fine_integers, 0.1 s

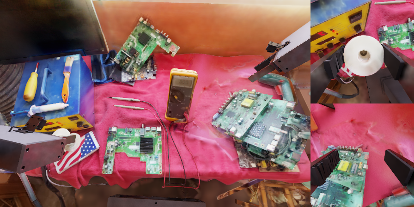R 632 -331 127, -1 39 -92, 78 -57 -25, 72. L 385 257 141, 36 -12 -93, -17 -98 6, 52. Camera 294 -10 529, 46 4 -89, 4 -100 -2
63178,-33131,12690,-24967,-12003,-2350,7248,38538,25712,14094,29863,-2354,5681,5214

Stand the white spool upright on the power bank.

65757,-39040,11131,-24903,-14400,-2341,7054,37376,27404,12279,30828,-483,5011,1116
